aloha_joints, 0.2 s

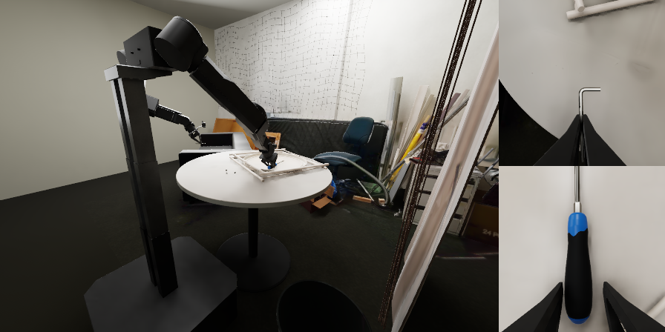R joints -47 14 76 -37 -71 -16 27, 584 -177 27, 49 6 -87, 13 -99 0, 41. L joints 22 -60 -53 95 56 -4 -38, 386 308 147, 40 -29 -87, -58 -81 0, 3. Camera -384 -854 409, 71 63 -31, 67 -75 0
[0.379, -1.047, -0.931, 1.656, 0.974, -0.068, -0.662, 0.03, -0.813, 0.239, 1.332, -0.643, -1.240, -0.276, 0.474, 0.41]

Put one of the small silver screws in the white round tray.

[0.379, -1.047, -0.931, 1.656, 0.974, -0.068, -0.662, 0.00, -0.837, 0.345, 1.340, -0.926, -1.227, -0.414, 0.579, 0.42]
